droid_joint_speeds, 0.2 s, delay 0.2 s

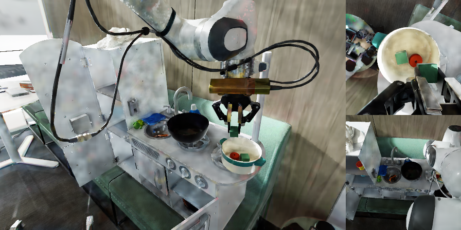R joints -36 14 -20 -109 1 127 -34, 349 -523 588, -1 -10 -99, 38 92 -10, 26. Camera -162 -318 880, 90 -2 -43, -3 -100 0

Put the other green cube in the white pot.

[-0.04, 0.19, 0.03, -0.05, 0.10, 0.21, -0.04, 1.00]
